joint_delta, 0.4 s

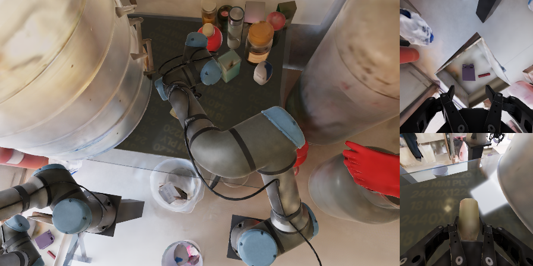R joints -54 -128 -85 -76 118 233, 494 42 551, -53 23 -82, 39 92 1, 53. L joints -311 -123 -145 5 89 -179, -192 654 397, -6 6 -100, -66 -75 0, 79. Camera 139 -179 1681, 21 11 -97, 15 -99 -8

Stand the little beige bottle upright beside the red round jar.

R507541490511463529460 L500500500500500500501
